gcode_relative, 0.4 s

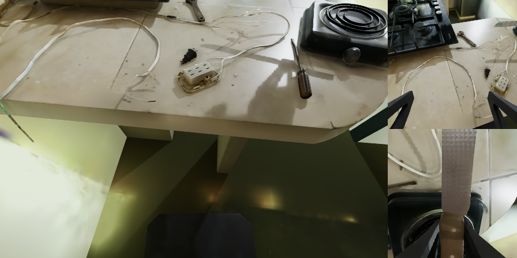R 740 -316 122, 26 6 -96, 93 -28 23, 30. L 538 263 266, 76 -32 -57, -38 -92 0, 99. Base. Camera 216 24 304, 51 1 -86, 0 -100 -1

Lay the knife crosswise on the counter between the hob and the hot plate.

T1 G91 G1 X0.0 Y0.0 Z0.0 A0.0 B0.0 C0.0 S0.0
M100 (base) 19.6 1.0 0.6
